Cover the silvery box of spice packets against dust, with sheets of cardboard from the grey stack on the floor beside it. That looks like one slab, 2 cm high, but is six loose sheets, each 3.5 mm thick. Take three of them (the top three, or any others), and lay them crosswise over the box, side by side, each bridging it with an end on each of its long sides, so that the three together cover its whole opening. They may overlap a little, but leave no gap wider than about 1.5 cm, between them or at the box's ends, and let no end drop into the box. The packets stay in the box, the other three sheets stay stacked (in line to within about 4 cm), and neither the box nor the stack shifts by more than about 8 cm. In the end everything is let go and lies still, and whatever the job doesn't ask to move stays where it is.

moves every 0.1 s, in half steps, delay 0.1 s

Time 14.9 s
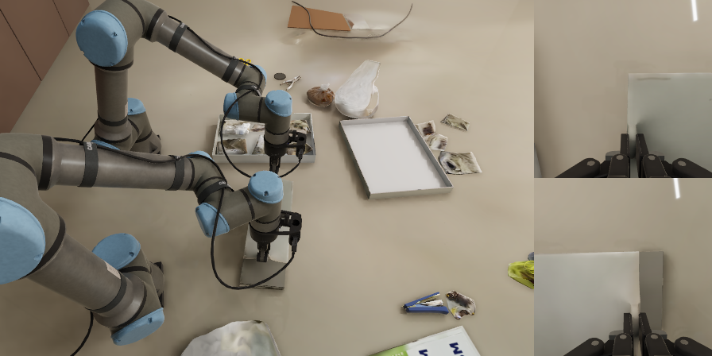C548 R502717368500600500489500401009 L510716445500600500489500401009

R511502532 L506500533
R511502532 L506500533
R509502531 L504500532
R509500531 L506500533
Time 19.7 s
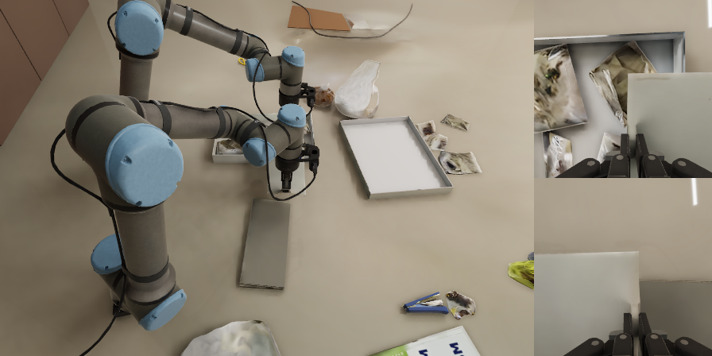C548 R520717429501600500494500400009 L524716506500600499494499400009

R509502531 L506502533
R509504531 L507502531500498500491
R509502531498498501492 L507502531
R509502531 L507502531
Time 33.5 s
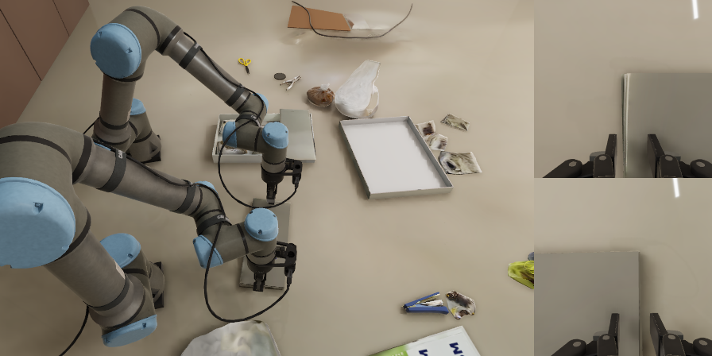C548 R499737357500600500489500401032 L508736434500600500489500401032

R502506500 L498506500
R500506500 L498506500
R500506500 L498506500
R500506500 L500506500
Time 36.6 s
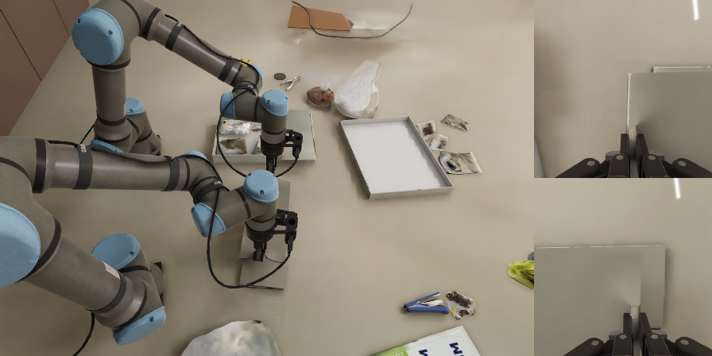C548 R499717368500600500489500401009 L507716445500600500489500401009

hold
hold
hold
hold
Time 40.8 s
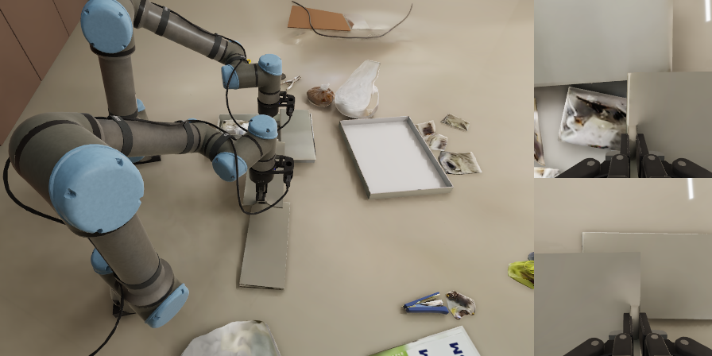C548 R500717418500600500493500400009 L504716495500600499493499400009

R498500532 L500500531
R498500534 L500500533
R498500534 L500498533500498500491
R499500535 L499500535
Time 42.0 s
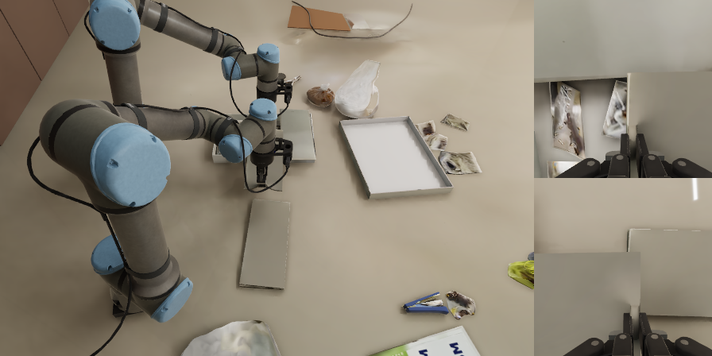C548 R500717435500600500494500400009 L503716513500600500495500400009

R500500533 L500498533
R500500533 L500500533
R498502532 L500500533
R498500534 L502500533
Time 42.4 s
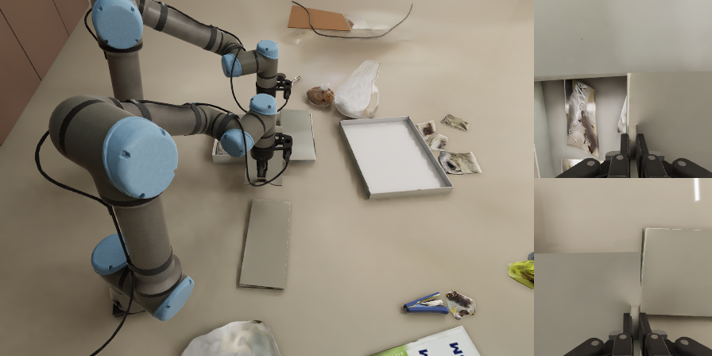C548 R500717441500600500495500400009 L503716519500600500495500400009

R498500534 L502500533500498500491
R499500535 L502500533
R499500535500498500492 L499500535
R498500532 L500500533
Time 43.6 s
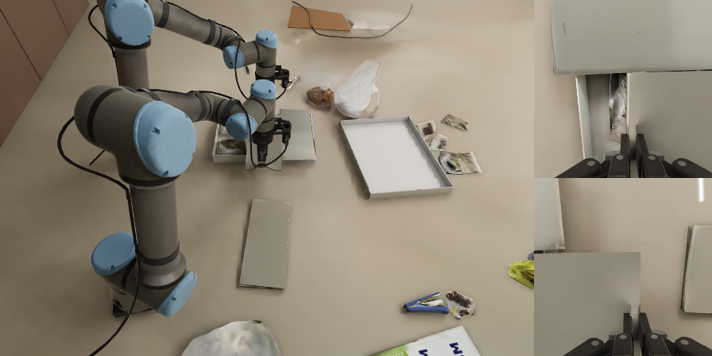C548 R500717459500600500497500400009 L502716536500600500497500400009

R498500532 L500500533
R498500534 L499502535
R498500534 L499500535500498500491
R498500534 L500500533
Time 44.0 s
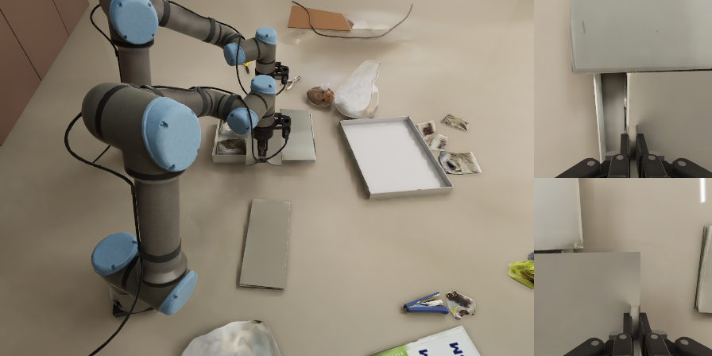C548 R500717465500600500497500400009 L501716542500600500497500400009

R498500534500498500492 L500500533
R498502534 L500500533
R498504532 L500504533
R498506532 L502506533
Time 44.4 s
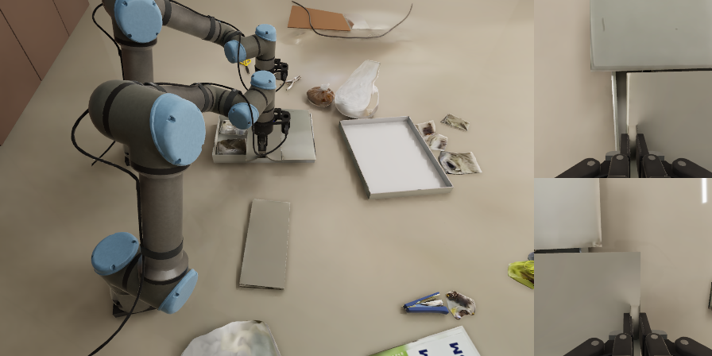C548 R500717471500600500498500400009 L501716548500600500498500400009

R498508532 L502508533
R498506524 L502506523
R497510520 L501510521500498500491
R498514518 L501514519
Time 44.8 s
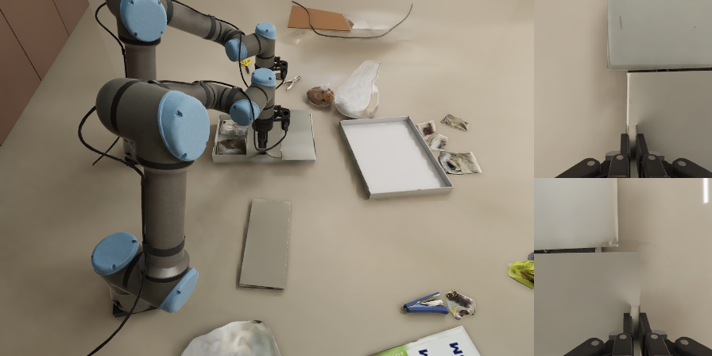C548 R500718476500600500498500400009 L501717553500600500498500400009

R499518522 L500518523
R499516520 L501514519
R498510516 L500512515
R497512512 L501512511
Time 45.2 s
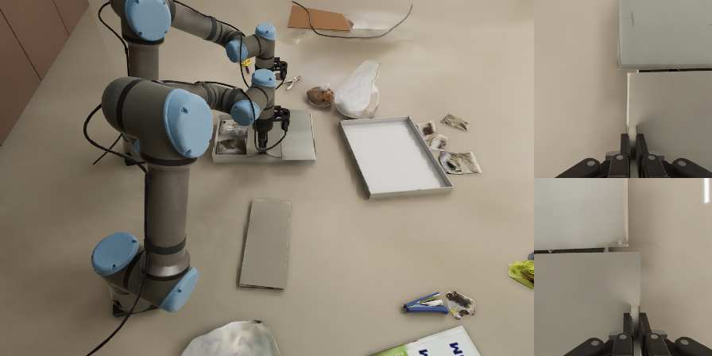C548 R500721479500600499498499400009 L501720556500600500498500400009

R498512510500498500492 L502516509
R498516510 L500516508
R498514508 L500516508
R496512507 L500512506
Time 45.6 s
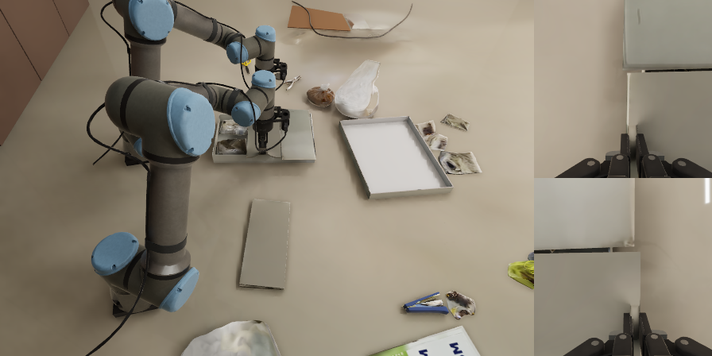C548 R500723480500600499499499400009 L501722558500600500498500400009

R496510507 L500512506
R496510507 L501512504
R499510506 L501510504
R499508504 L501510502
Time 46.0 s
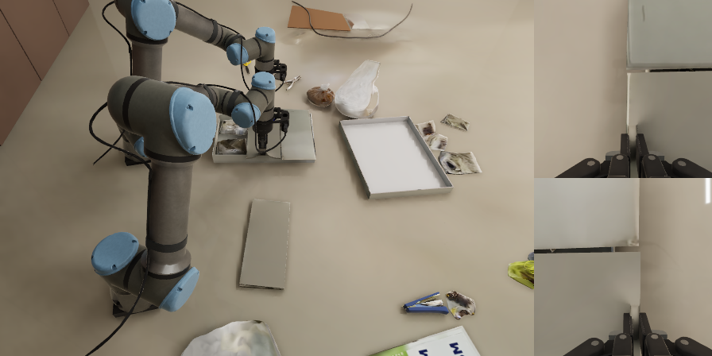C548 R500725481500600499499499400009 L500724559500600500498500400009

R497508503 L501508502
R497508503 L501510502
R498508501 L501508502
R498508501 L500508502
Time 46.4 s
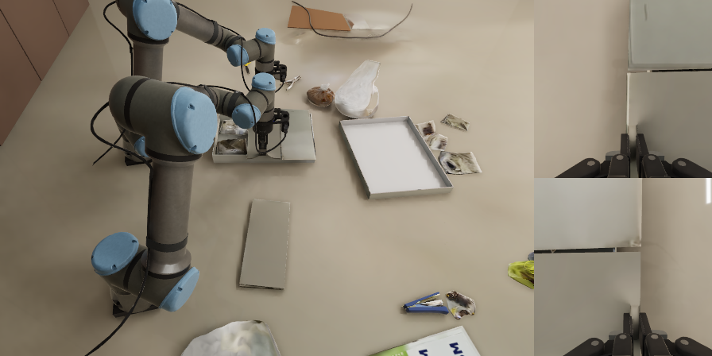C548 R500726482501600500499500400009 L501725559500600500498500400009

R496508501 L500508500
R496508501 L500508500
R496508501 L502508500
R498508501 L502508500
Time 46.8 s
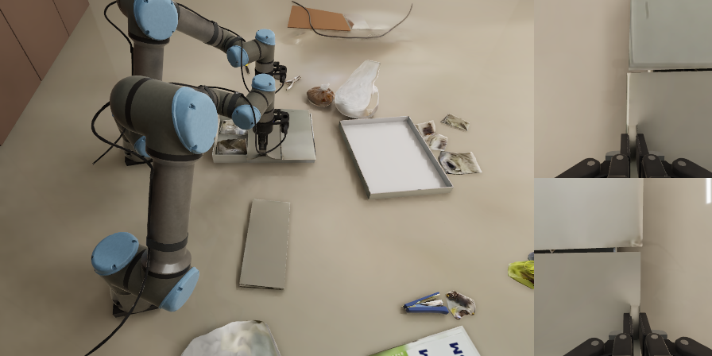C548 R500727482501600500499500400009 L500726559500600500498500400009

R498508501 L501508502
R498508501 L501508502
R498508501 L500508500
R496508501 L500508500
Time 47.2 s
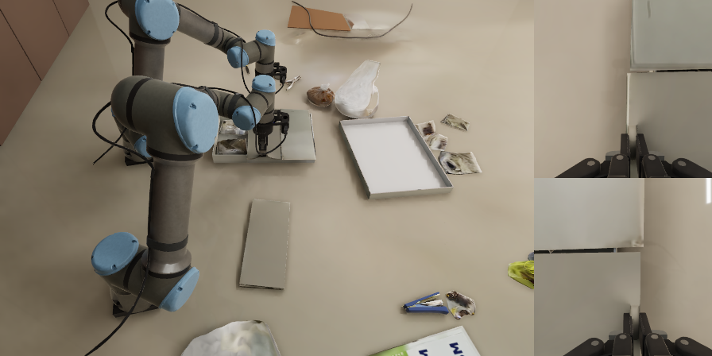C548 R500728482501600500499500400009 L501727559500600500498500400009

R496508499 L500508500
R496506501 L502506500
R496504501 L502504500
hold
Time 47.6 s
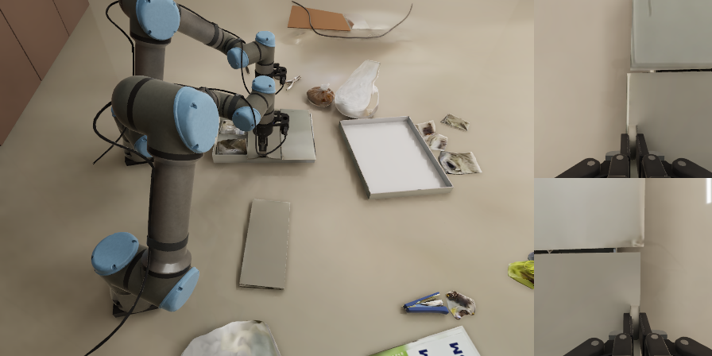C548 R500729482501600500499500400009 L500728559500600500498500400009

hold
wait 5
R500500500500500502523 L500500500500498498523
R500500500500500500523 L500500500500498500523
R502498499500500500523 L498498500500498500523
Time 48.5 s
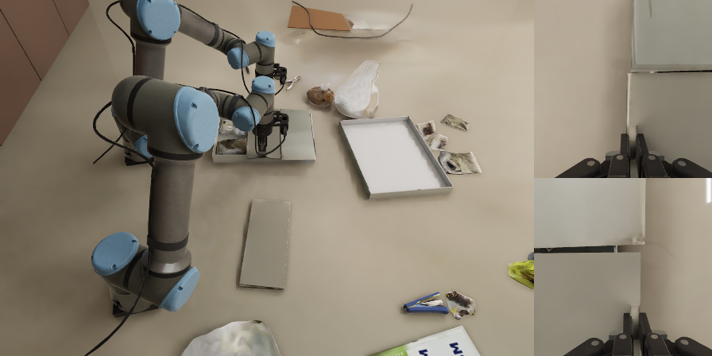C548 R500729482500600499499499400015 L501728560500600500499500400014

R504494499500500498512 L498496500500500500512
R502480500 L498484500
R502468500 L500472500
R502428500 L500430500
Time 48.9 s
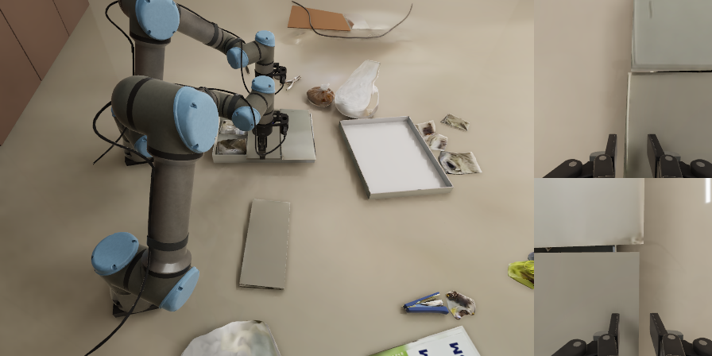C548 R500728482500600499499499400032 L501727559501600500499500400032

R502396500 L500398500
R501414502 L500418500
R501460502 L500466500
R502496500
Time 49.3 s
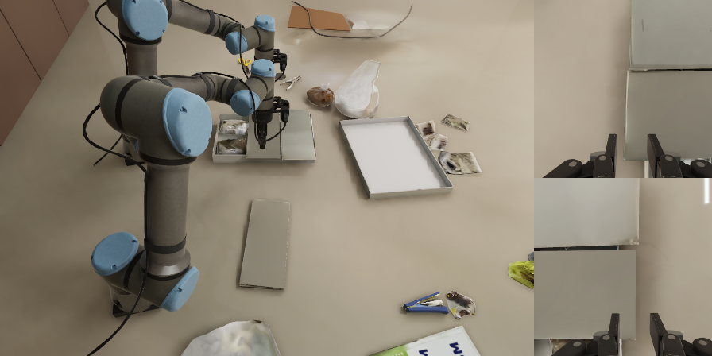C548 R500714482500600499499499400032 L501713559501600500499500400032

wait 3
R511500482
R537508435
R568518362500504500500
R588530291
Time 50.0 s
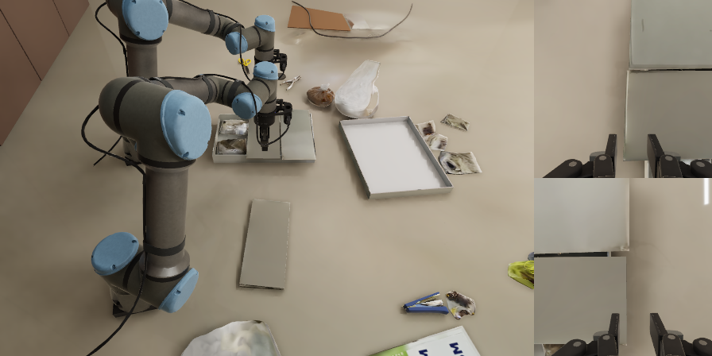C548 R504715475500600499499499400032 L501713560501600500499500400032

R585538235500506500500
R565546195500506500500
R531532295
R506536289500504502500
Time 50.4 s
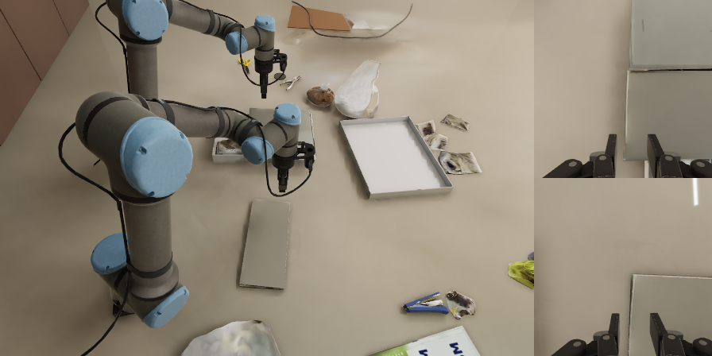C548 R518722429500600499495499400032 L501713560501600500499500400032

R481542266500504502500
R479538290
R458536314500504500500
R437540317500504500500
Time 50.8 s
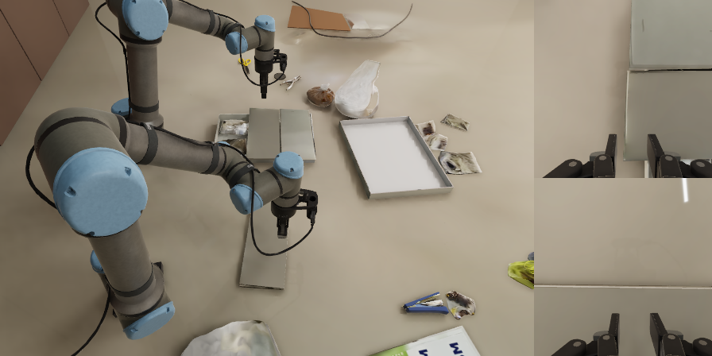C548 R515728392500600499493499400032 L501713560501600500499500400032

R410550275500506500500
R417538339
R442524403
R471512458
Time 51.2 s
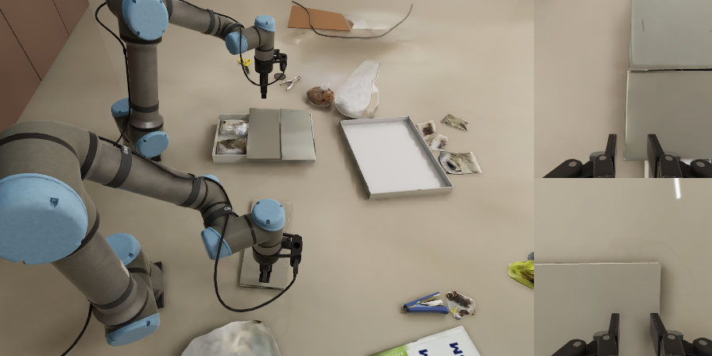C548 R502735360500600499490499401032 L501713560501600500499500400032

R492504490
hold
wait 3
L507502489
L523508456
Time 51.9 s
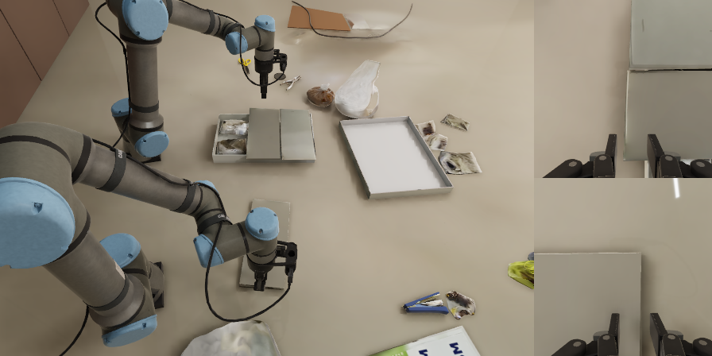C548 R500736357500600500490500401032 L501713559501600500499500400032

L548516409500504500500
L568524360
L575532317500506500500
L573540277
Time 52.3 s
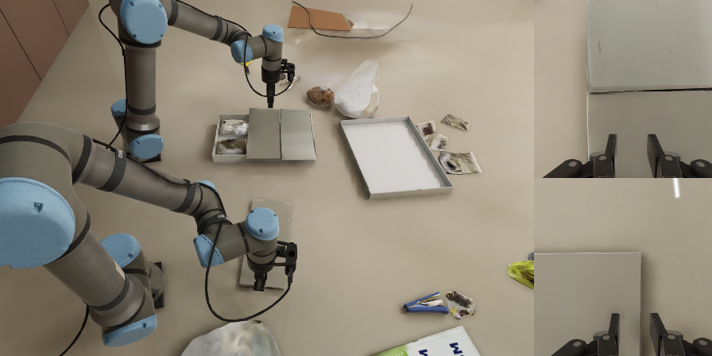C548 R500736357500600499490499401032 L509716541500600500497500400032

L560544247500506500500
L540546226500506500500
L515546219500508500500
L490548221
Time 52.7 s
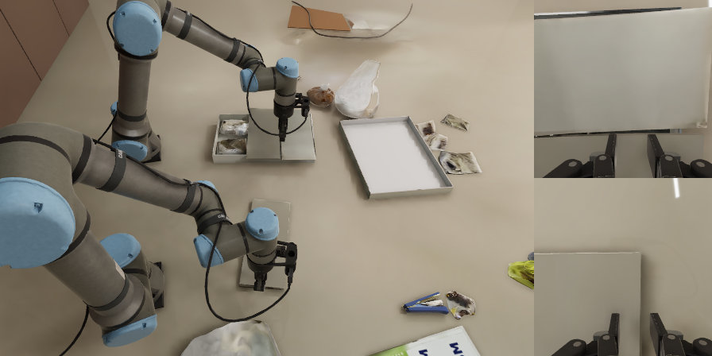C548 R500736357500600499490499401032 L519724495500600500494500400032

L467546238500506500500
L452542265
L446534305500504500500
L450526353
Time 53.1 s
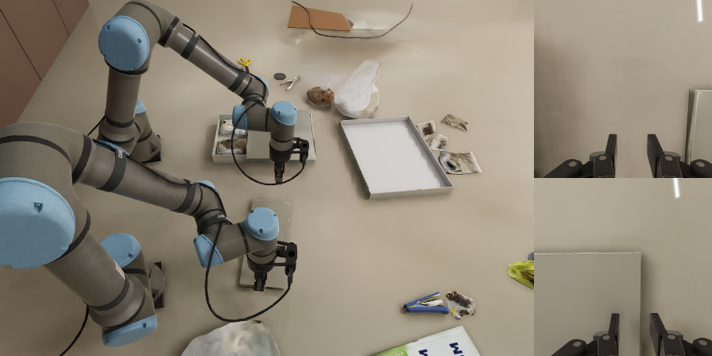C548 R500736357500600499490499401032 L513732449500600500491500400032

L467516411500502500500
L485508461
L498502491
hold
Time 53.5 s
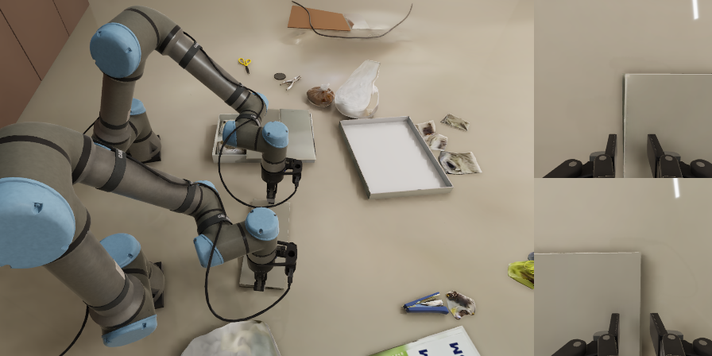C548 R500736357500600499490499401032 L508735434500600500490500401032

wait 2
R500502500 L500502500
R500504500 L500504500
R500506500 L500506502
R500506500 L498506501
R500504498 L498506501
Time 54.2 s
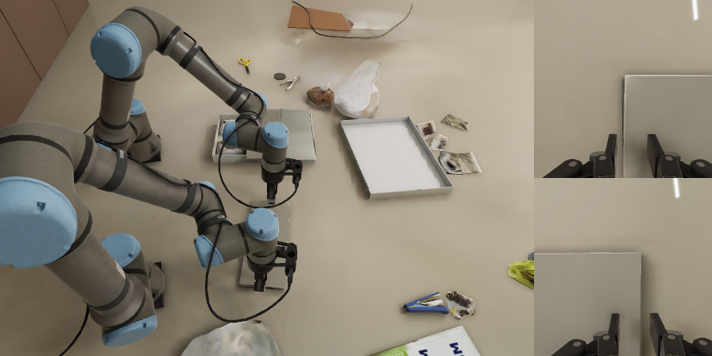C548 R500737357500600499490499401032 L508736434500600500490500401032

R500504498 L498506501
L498506501
R500504500 L500506502
R500504500 L500506502
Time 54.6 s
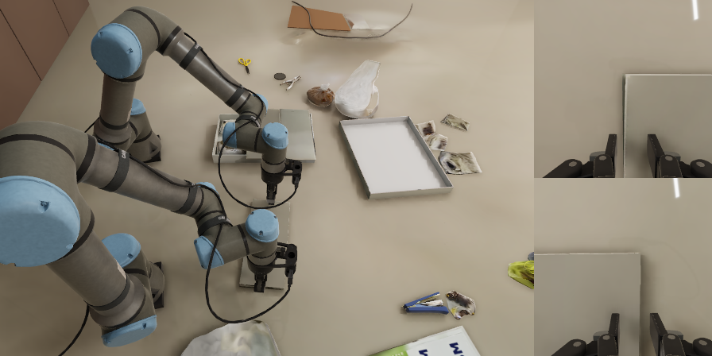C548 R500738356500600499490499401032 L508737434500600500490500401032

R500506500 L500506502
R500506500 L500506502
R500504500 L500506502
R500504500 L498506501
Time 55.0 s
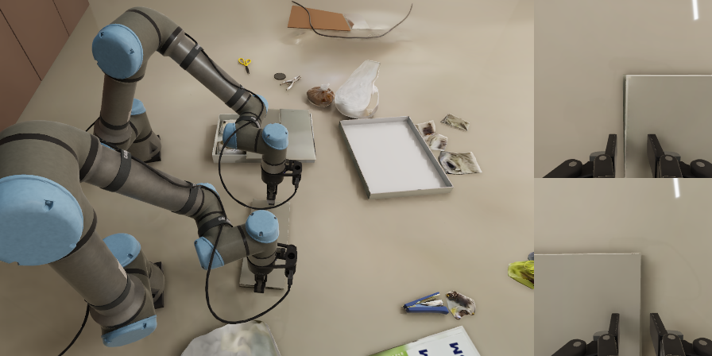C548 R500739356500600499490499401032 L508737434500600500490500401032

R500502500500502500468 L498504501500500500468
R500502500500502500468 L498502501500500500468
R500500500500500500470 L500500502500500500470
R500500500500500500486 L500500502500500500486
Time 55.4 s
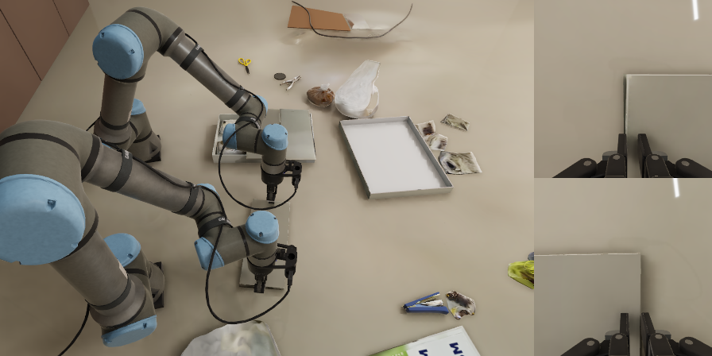C548 R500739356500600499489499401012 L508738434500600500490500401011

R500500500500500500492 L500500500500500500491
R500500500500500500492 L500500500500500500491
R500500500500500500492 L500500500500500500491
hold
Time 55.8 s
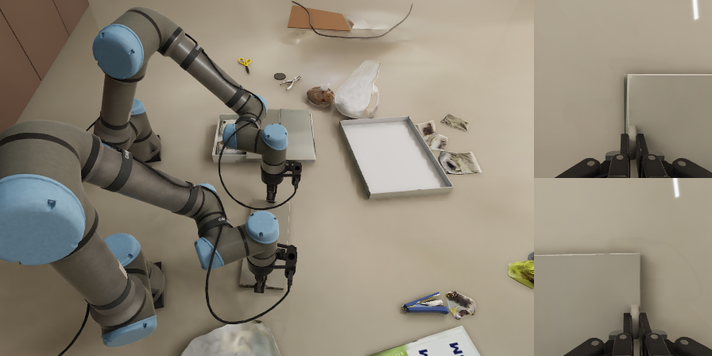C548 R500739356500600499489499401009 L508738434500600500490500401009

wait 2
R500482500 L500482500
R500464500 L500464500
R501440504 L501440504
R500432508 L500432508
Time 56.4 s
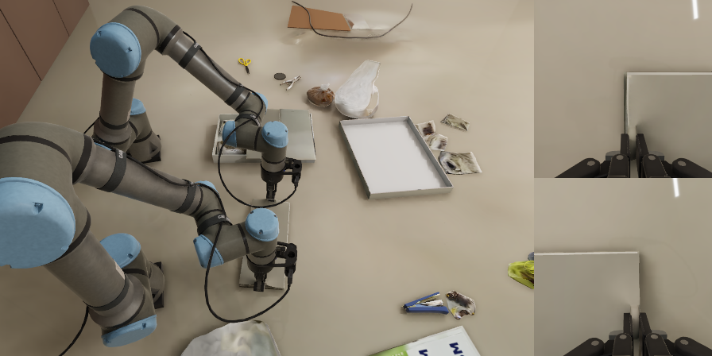C548 R499735356500600499489499401009 L507734434500600500490500401009

R495424528 L493426527
R489424543 L489426543
R485434558 L485434558
R482444562 L482444562
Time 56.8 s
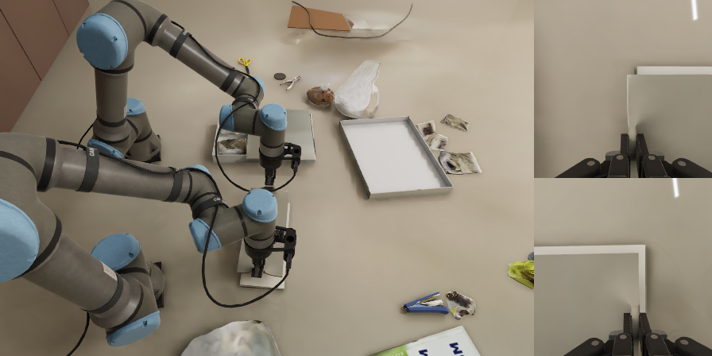C548 R498722361500600499489499401009 L506722439500600500490500401009

R490468541 L487468542
R496484517 L495486519
hold
hold
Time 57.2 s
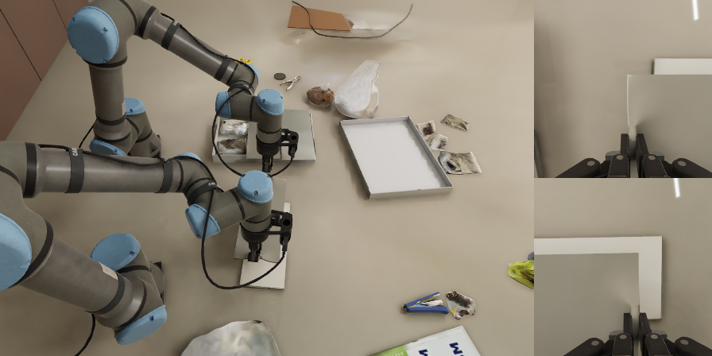C548 R496717368500600499489499401009 L504716446500600500490500401009

hold
R499498512 L497500512
R496498524 L492500523
R492498533 L490500532
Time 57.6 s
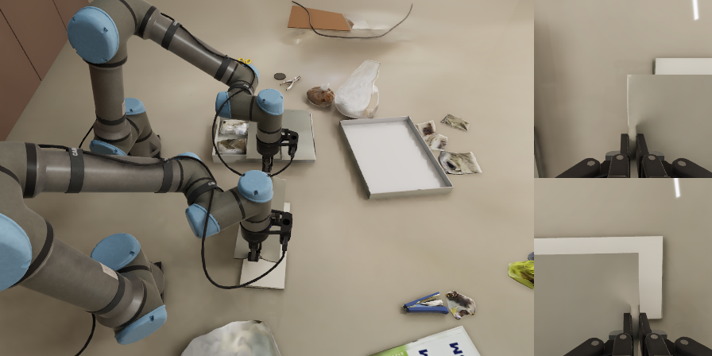C548 R496717369500600499489499401009 L504716447500600500490500401009

R492498533 L490498532
R490500532 L490498531
R490502531 L488498530
R490502531500498500492 L488498530
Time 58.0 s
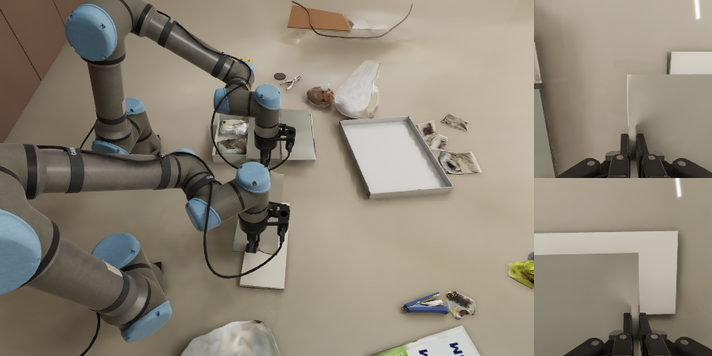C548 R494717375500600499489499401009 L502716453500600500490500401009

R494500523 L490498522
R494500525 L492498523
R491500527 L492500525
R490500532 L490500531500498500491
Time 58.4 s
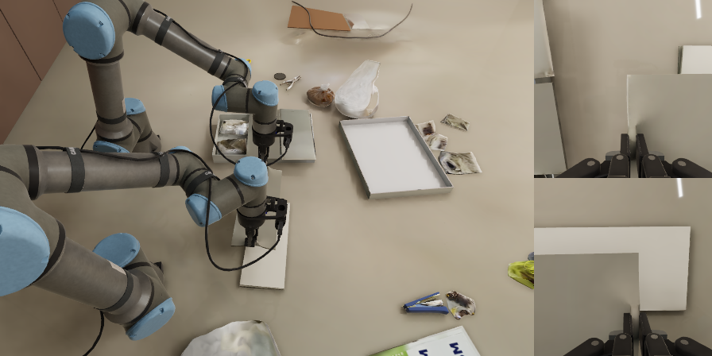C548 R493717379500600499490499400009 L500716457500600500490500401009

R492500531 L488498530
R492500531 L488498530
R492500533 L488498532
R492500533 L490498531
